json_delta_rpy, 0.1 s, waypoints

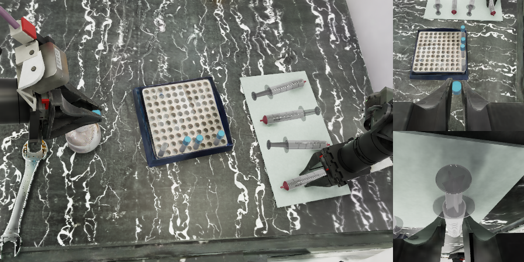R 242 -330 16, -5 16 -99, -94 -34 0, 21. L 256 100 230, 27 -92 -28, -96 -28 -1, 14. Camera 23 15 703, 41 -13 -90, 1 -99 14

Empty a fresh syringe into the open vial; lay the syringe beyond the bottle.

{"right": {"position": {"x": -10.6, "y": 2.4, "z": 15.9}, "rotation": {"roll": 0.0, "pitch": 0.0, "yaw": 0.3}, "grip": 0.00}, "left": {"position": {"x": 0.1, "y": -0.1, "z": -0.2}, "rotation": {"roll": -0.1, "pitch": 0.4, "yaw": 0.0}, "grip": 0.00}}
